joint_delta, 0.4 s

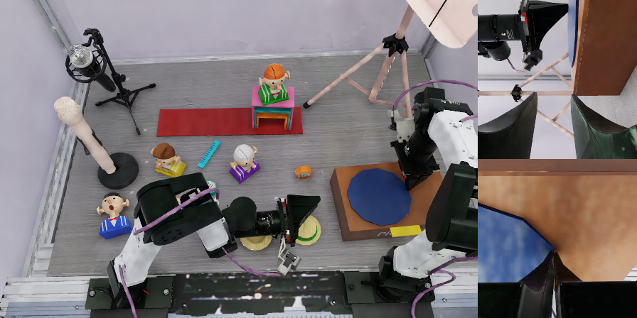R joints -13 90 65 -64 2 -19, 227 -376 99, 1 -3 -100, 10 -99 4, 0. L joints -65 121 34 87 21 92, 175 -138 114, 7 -100 0, 1 0 -100, 32. Camera -167 13 957, 49 3 -87, -2 -100 -4

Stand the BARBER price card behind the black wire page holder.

R567486473502484585500
